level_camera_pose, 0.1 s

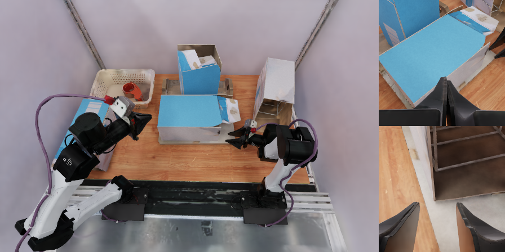R 178 870 446, -95 6 31, 31 1 95, 36. L -149 556 364, 68 12 72, 73 1 -68, 0. Camera 952, -2 86 51, 100 2 0
R545717362405506531531501595036 L463639341568512572573501432000

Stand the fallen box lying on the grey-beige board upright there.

R542720366403505526525494597036
